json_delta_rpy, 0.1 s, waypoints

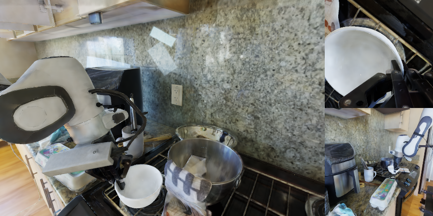R 487 -163 83, 21 -17 -96, -57 78 -26, 7. Camera 304 -472 427, 72 61 -33, 65 -76 0

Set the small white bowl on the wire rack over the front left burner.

{"arm": {"position": {"x": 5.0, "y": -0.9, "z": -6.0}, "rotation": {"roll": 0.2, "pitch": -1.5, "yaw": -0.4}, "grip": 0.00}}
